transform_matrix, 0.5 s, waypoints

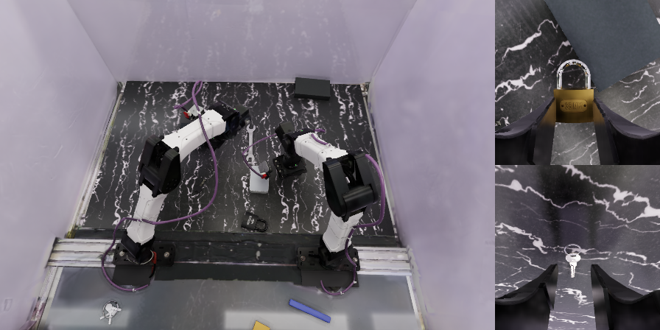R 316 -214 26, 3 2 -100, 94 34 3, 33. L 394 114 87, 36 58 -73, 85 -53 0, 36. Camera -130 -46 929, 46 1 -89, 2 -100 0
right matrix: -0.345 0.938 0.028 0.316 0.938 0.345 0.017 -0.214 0.006 0.032 -0.999 0.026; gripper: 0.033
left matrix: 0.385 0.849 0.362 0.394 0.619 -0.528 0.581 0.114 0.684 0.001 -0.729 0.087; gripper: 0.036

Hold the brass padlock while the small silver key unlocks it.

right matrix: -0.344 0.939 0.010 0.316 0.939 0.344 0.009 -0.215 0.005 0.012 -1.000 0.017; gripper: 0.034
left gripper: 0.000
